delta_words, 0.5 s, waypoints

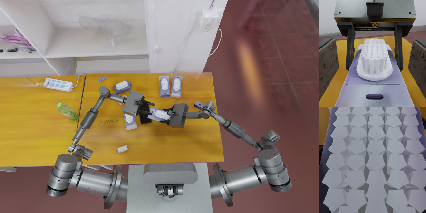R 16 1129 445, -76 61 22, 28 1 96, 74. L -64 1066 469, 95 13 -27, -28 0 -96, 56. Camera 1248, -1 91 41, 100 1 0

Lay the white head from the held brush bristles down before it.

R left 3 up 7 near 1 tipaway 0 close 20 L right 51 down 27 near 18 tipnear 1 tipleft 1 close 17
